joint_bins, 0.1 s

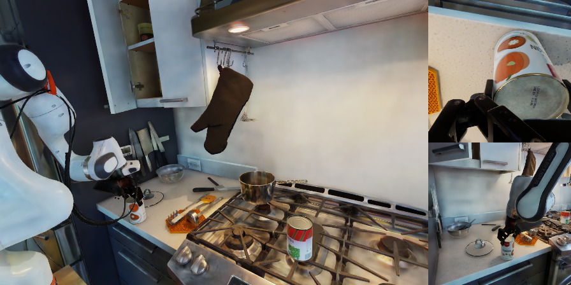R joints -96 -15 135 -145 15 170 17, 431 290 90, 25 5 -97, -17 98 0, 75. Camera -9 -575 573, 75 61 -25, 61 -79 -9

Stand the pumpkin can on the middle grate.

130 130 125 128 126 129 129 100
